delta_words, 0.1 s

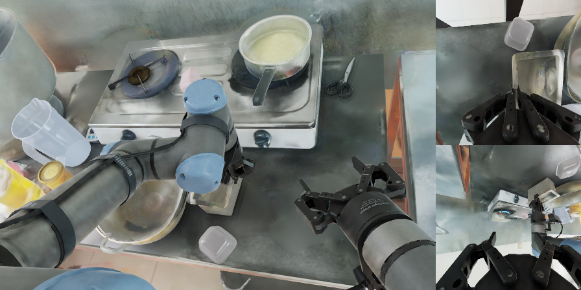R 39 532 294, -28 43 85, -95 0 -31, 87. L -167 742 431, -7 100 1, -95 -7 31, 5. Camera 843, -22 79 57, 96 27 0

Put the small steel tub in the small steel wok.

R right 0 open 1 L left 13 up 65 near 6 tipaway 2 ccw 1 tipright 1 close 5
